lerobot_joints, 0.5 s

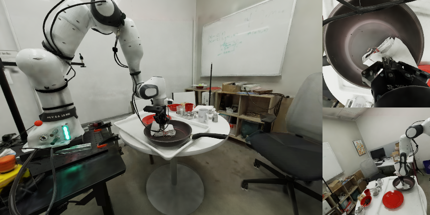R joints -8 37 0 -131 -3 169 -25, 508 -70 50, 2 -2 -100, -35 94 -3, 10. Camera 110 -711 415, 51 82 -28, 84 -54 -5
{"j1.pos": -7.5, "j2.pos": 37.0, "j3.pos": -0.5, "j4.pos": -130.6, "j5.pos": -2.7, "j6.pos": 169.0, "j7.pos": -25.4, "grip.pos": 11}

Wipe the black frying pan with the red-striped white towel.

{"j1.pos": -13.8, "j2.pos": 38.8, "j3.pos": 1.2, "j4.pos": -127.8, "j5.pos": -2.4, "j6.pos": 166.5, "j7.pos": -29.8, "grip.pos": 0}
